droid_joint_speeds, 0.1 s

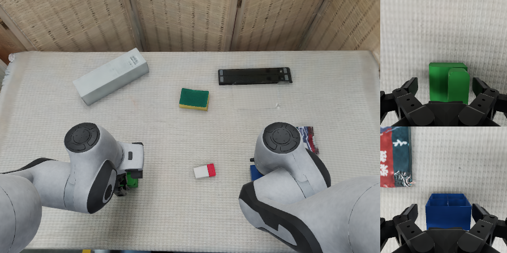R joints 8 8 -4 -151 -23 158 68, 423 -229 54, 2 -16 -99, -100 -4 -2, 85. L joints 15 9 -20 -152 4 161 34, 420 197 46, 1 -3 -100, -100 -5 0, 85. Camera 234 -12 857, 39 2 -92, 1 -100 -2

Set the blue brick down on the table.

[0.09, -0.40, 0.02, 0.03, 0.20, -0.43, -0.14, 0.00, -0.07, -0.46, 0.02, 0.01, -0.34, -0.45, 0.25, 0.01]
